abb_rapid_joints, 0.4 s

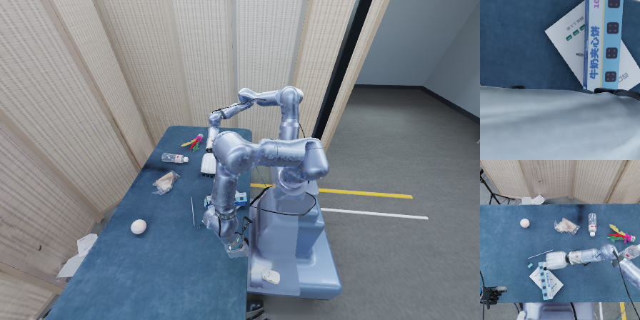R joints 55 -93 55 -61 -33 -52 -94, 346 16 146, -28 -6 -96, -22 98 0, 73, tips -21 87 119, -35 149 127, -33 76 79, -49 76 68, -62 75 55. L joints -79 -59 41 -96 -23 -31 -44, 225 280 111, 34 -84 -43, -16 39 -90, 74, tips 8 81 126, 23 144 140, 30 74 94, 41 75 75, 56 74 64. Camera 164 631 852, 7 -73 -68, -100 -9 0
T_ROB_R: MoveAbsJ [55.0,-93.0,54.8,-60.6,-33.2,-52.1,-94.0], vmax, fine, tool0;
T_ROB_R: g_MoveTo 73.5;
T_ROB_R: Set_thumb [-20.9,87.2,119.3];
T_ROB_R: Set_index [-34.8,148.9,127.5];
T_ROB_R: Set_middle [-33.5,76.1,79.4];
T_ROB_R: Set_ring [-48.8,76.3,68.4];
T_ROB_R: Set_little [-62.3,74.9,55.4];
T_ROB_L: MoveAbsJ [-79.1,-58.6,41.2,-96.4,-22.6,-31.3,-44.3], vmax, fine, tool0;
T_ROB_L: g_MoveTo 74.5;
T_ROB_L: Set_thumb [8.1,81.5,126.4];
T_ROB_L: Set_index [23.3,144.3,139.5];
T_ROB_L: Set_middle [29.8,73.8,94.4];
T_ROB_L: Set_ring [41.2,75.2,74.9];
T_ROB_L: Set_little [56.4,73.8,64.2];

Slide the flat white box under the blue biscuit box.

Stop;
